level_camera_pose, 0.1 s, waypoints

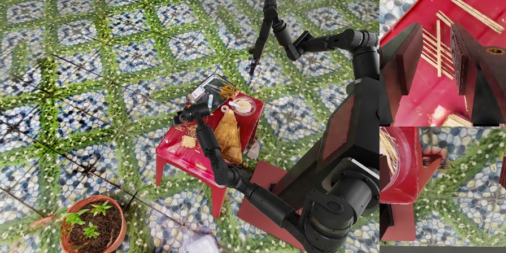R 392 1023 1047, 1 100 -2, 44 2 90, 86. L -49 1161 742, -12 90 43, 96 1 26, 24. Camera 1192, 1 85 53, 100 -1 0
R598756512501600498544502590086 L488790436488590543596501526024

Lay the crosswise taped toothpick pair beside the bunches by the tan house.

L489792437487589543596500529014
